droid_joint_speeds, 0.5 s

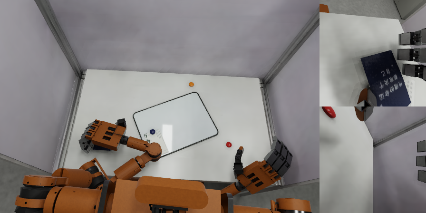R joints 91 -75 -139 -78 -116 112 130, 334 -428 94, 77 0 -63, -1 100 -1, 114, tips -129 -30 147, -226 -162 111, -204 -195 108, -176 -221 95. L joints -100 -105 -45 70 -89 126 -76, 329 320 36, -18 -7 -98, -58 81 5, 75, tips -129 51 137, -177 145 122, -142 164 127, -115 188 116. Camera 1 30 1214, 42 2 -91, 10 -99 2

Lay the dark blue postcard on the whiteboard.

[0.00, 0.00, 0.00, 0.00, 0.00, 0.00, 0.00, 0.00, 0.000, 0.000, 0.000, 0.000, 0.000, 0.000, 0.000, 0.000, 0.000, 0.000, 0.000, 0.000, -0.01, -0.02, 0.08, -0.04, -0.01, -0.12, -0.02, 0.39, 0.000, 0.000, 0.000, 0.000, 0.000, 0.000, 0.000, 0.000, 0.000, 0.000, 0.000, 0.000]
